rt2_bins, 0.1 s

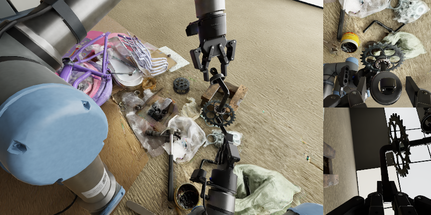R 445 -28 295, 88 46 14, -7 -15 99, 13. L 506 118 442, -21 -52 -83, 90 -44 4, 57. Camera 135 -7 779, 40 39 -83, 71 -71 1

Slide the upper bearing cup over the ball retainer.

0 128 128 128 128 128 128 255 128 128 128 128 128 128 203
